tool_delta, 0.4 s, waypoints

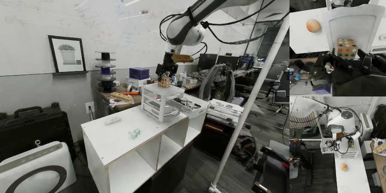R 133 177 710, -10 98 15, -84 0 -54, 82. Camera 687, 2 38 92, 100 -6 0

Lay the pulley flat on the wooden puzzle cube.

R579495455501509506496
